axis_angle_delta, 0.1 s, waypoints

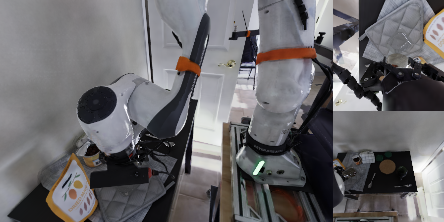R 432 188 99, 17 -35 -92, 92 38 3, 76. Camera 182 498 547, 27 -80 -54, -95 -30 -3

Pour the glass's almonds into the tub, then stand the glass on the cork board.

position: 1.2 0.3 -1.0; rotation: -0.95 -0.27 0.13 6.3; gripper: 3.6
